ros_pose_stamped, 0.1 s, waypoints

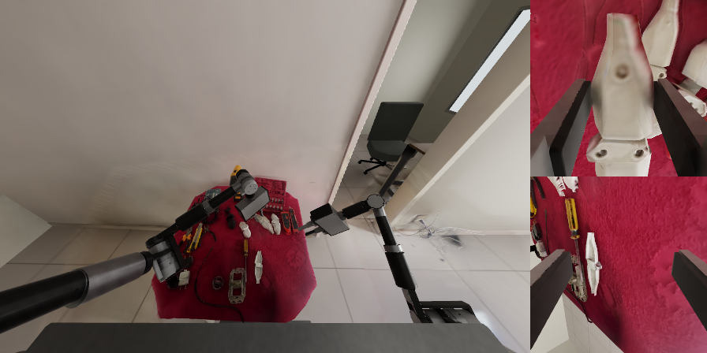R 488 -170 123, 0 74 -67, 0 -67 -74, 50. L 588 32 82, 6 -18 -98, 65 -74 18, 29. Base. Camera 139 1 718, 77 0 -63, 0 -100 0
right_pose: {position: {x: 0.4882, y: -0.1705, z: 0.1227}, orientation: {x: -0.914, y: -0.001, z: -0.002, w: 0.405}}
right_gripper: {position: 0.0495}
left_pose: {position: {x: 0.5878, y: 0.0318, z: 0.0822}, orientation: {x: 0.932, y: 0.348, z: -0.001, w: 0.096}}
left_gripper: {position: 0.0291}
base: {forward: 0.0000, left: 0.0000, turn_left: 0.000}

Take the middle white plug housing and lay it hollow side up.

right_pose: {position: {x: 0.4888, y: -0.1617, z: 0.1248}, orientation: {x: -0.904, y: -0.001, z: -0.003, w: 0.427}}
right_gripper: {position: 0.0505}
left_pose: {position: {x: 0.5856, y: 0.0301, z: 0.0892}, orientation: {x: 0.932, y: 0.330, z: -0.001, w: 0.149}}
left_gripper: {position: 0.0000}
base: {forward: 0.0000, left: 0.0000, turn_left: 0.001}
